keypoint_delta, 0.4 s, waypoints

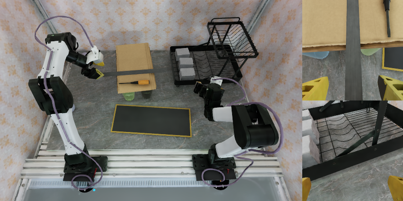R 316 759 523, 21 41 89, 96 9 -27, 96. L -249 650 548, 69 72 10, 9 5 -99, 62. Camera 854, 0 87 49, 100 0 0

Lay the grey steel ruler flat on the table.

R500500500 L522524512502493491504505483
